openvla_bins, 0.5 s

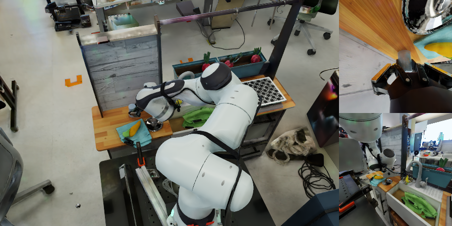R -198 -16 1441, -67 27 69, -30 76 -58, 43. Camera 1166, 0 -62 -79

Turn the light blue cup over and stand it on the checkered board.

170 112 96 123 154 98 8
